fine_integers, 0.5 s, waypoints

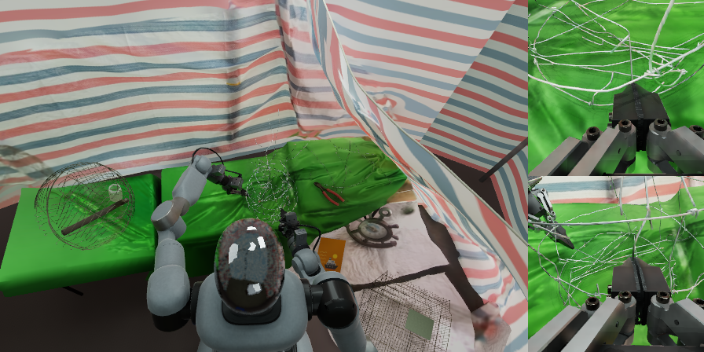R 449 -130 124, 91 23 -36, 21 -97 -8, 3. L 579 18 24, -19 -73 -65, -94 33 -9, 2. Camera -160 -10 1351, 54 -3 -84, -3 -100 2
44933,-12985,12381,-24370,-2001,-16599,299,57894,1840,2446,13387,-19891,7219,224

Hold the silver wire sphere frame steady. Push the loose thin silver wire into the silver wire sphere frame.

44938,-12991,12377,-24372,-1981,-16589,0,57783,1766,2152,13399,-19884,7209,0
